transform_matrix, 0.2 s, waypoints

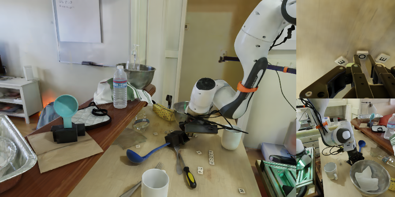R 422 -279 22, 11 -42 -90, 97 25 0, 17. Camera 416 598 514, 24 -91 -34, -96 -27 4
matrix: -0.230 0.967 0.110 0.422 0.871 0.255 -0.421 -0.279 -0.435 -0.001 -0.901 0.022; gripper: 0.017

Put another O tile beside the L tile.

matrix: -0.172 0.984 0.055 0.381 0.933 0.180 -0.311 -0.230 -0.316 -0.002 -0.949 0.054; gripper: 0.008
